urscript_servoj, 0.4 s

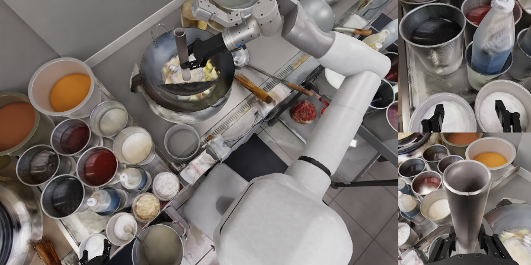R joints -50 97 70 -105 89 48 29, 470 -235 532, 59 64 -50, 71 -71 -7, 30. L joints 28 32 -45 -111 -13 39 -60, 365 432 230, 75 -32 -58, -39 -92 1, 72. Camera 195 34 1079, 17 -21 -96, -78 -63 0
servoj([-0.8691, 1.6930, 1.2218, -1.8377, 1.5484, 0.8310, 0.5084]) # right
rq_move(150) # right
servoj([0.4968, 0.5654, -0.7908, -1.9383, -0.2302, 0.6778, -1.0501]) # left
rq_move(0) # left

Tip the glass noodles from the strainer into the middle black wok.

servoj([-0.8564, 1.6911, 1.2325, -1.8536, 1.5555, 0.8473, 0.4933]) # right
rq_move(255) # right
